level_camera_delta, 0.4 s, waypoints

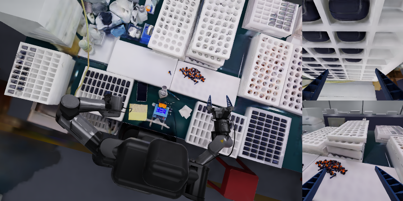R 435 1063 74, 1 26 96, 100 -1 -1, 101. L -337 1201 57, -48 86 17, -29 3 -96, 94. Camera 1287, 1 100 5, 100 -1 0

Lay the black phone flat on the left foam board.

L639487543494552496501
